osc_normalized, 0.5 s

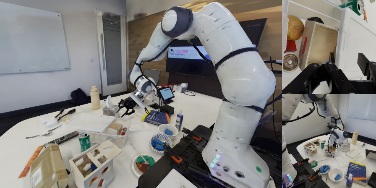R 609 100 191, 25 69 -68, 55 47 69, 44. Camera -20 493 610, 68 -65 -34, -68 -73 3

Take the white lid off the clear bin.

[0.030, 0.024, -0.045, 0.035, 0.010, -0.036, -0.01]
